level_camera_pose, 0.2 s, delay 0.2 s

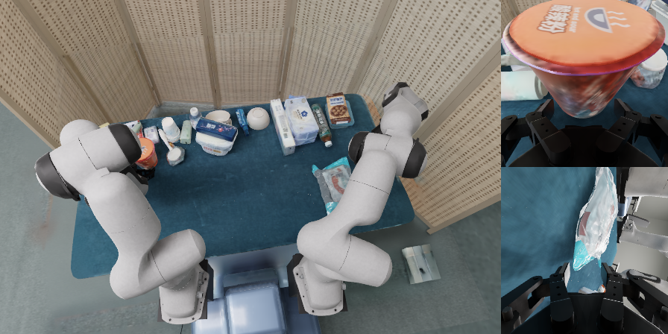R 463 1101 635, -77 42 -48, -23 -88 -42, 45. L -471 1152 596, 21 61 76, 96 0 -27, 85. Camera 1173, 0 89 46, 100 0 0
R616775409423542452477412458045 L382788399521561576596500473085

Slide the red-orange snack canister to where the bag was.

R615762409439549438501422437045 L383789403521562576596500473085
